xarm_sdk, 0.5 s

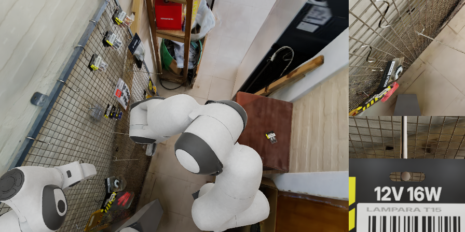R 413 -82 249, 21 28 -94, 80 -60 1, 40. L 321 233 501, -2 0 -100, 1 -100 0, 78. Camera 169 -118 1219, 29 -13 -95, -44 -90 -2
right.set_servo_cartesian([413.2, -82.3, 248.9, 179.5, -20.4, 53.7])
right.set_gripper_position(439)
left.set_servo_cartesian([321.0, 232.8, 500.6, -179.8, 0.9, 0.5])
left.set_gripper_position(850)

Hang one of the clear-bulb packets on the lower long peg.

right.set_servo_cartesian([416.7, -74.8, 226.8, 180.0, -32.0, 53.8])
right.set_gripper_position(404)
